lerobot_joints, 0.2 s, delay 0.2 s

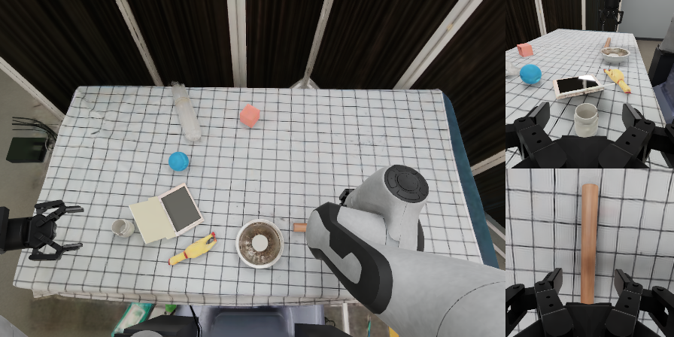R joints -40 -10 44 -163 16 155 32, 365 -245 98, 1 0 -100, -100 -4 -1, 61. L joints 18 34 42 -127 -54 75 129, 309 439 121, 24 -92 -32, -97 -25 -1, 85. Camera 204 -8 830, 38 2 -92, 6 -100 1
{"right_j1.pos": -39.7, "right_j2.pos": -9.9, "right_j3.pos": 44.2, "right_j4.pos": -162.6, "right_j5.pos": 15.7, "right_j6.pos": 154.9, "right_j7.pos": 32.4, "right_grip.pos": 72, "left_j1.pos": 18.0, "left_j2.pos": 34.4, "left_j3.pos": 42.3, "left_j4.pos": -126.7, "left_j5.pos": -54.4, "left_j6.pos": 75.2, "left_j7.pos": 128.6, "left_grip.pos": 100}

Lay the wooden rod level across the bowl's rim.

{"right_j1.pos": -39.6, "right_j2.pos": -8.9, "right_j3.pos": 43.8, "right_j4.pos": -161.9, "right_j5.pos": 15.4, "right_j6.pos": 154.5, "right_j7.pos": 32.6, "right_grip.pos": 72, "left_j1.pos": 18.0, "left_j2.pos": 34.4, "left_j3.pos": 42.3, "left_j4.pos": -126.6, "left_j5.pos": -54.4, "left_j6.pos": 75.2, "left_j7.pos": 128.6, "left_grip.pos": 99}
